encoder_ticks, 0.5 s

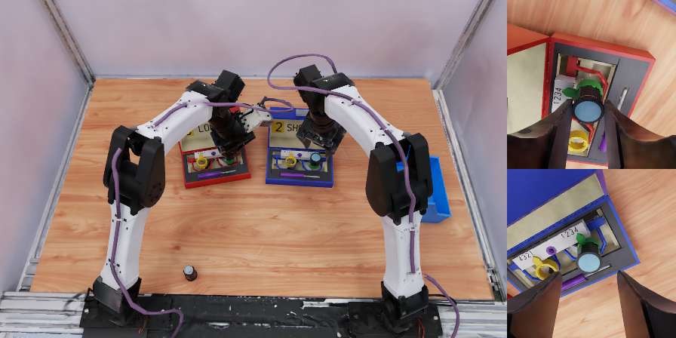R joints 23 122 109 -67 16 54, 407 -150 102, 27 -19 -94, -53 -85 2, 55. L joints -27 128 109 -57 12 39, 418 86 65, 14 -30 -94, -92 -40 -1, 29. Camera -184 -10 942, 53 3 -85, 3 -100 -2
2314,3438,3283,1290,2226,2667,55,1743,3502,3290,1404,2180,2492,29

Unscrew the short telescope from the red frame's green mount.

2314,3438,3283,1290,2226,2667,56,1736,3487,3233,1505,2082,2183,12
